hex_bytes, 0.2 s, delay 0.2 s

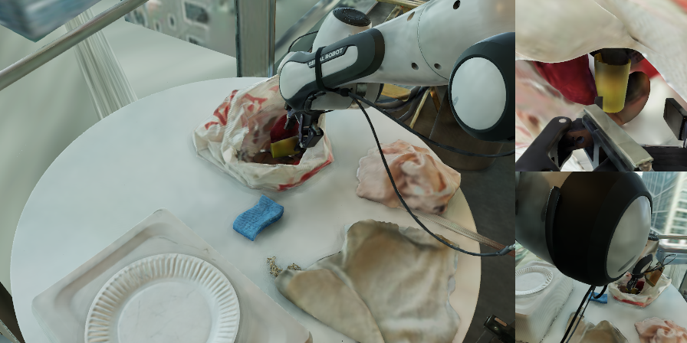R 85 728 817, -23 96 14, 33 21 -92, 57. Camera 813, 0 72 70, 100 0 0

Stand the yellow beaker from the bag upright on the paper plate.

8177FE889800800800512
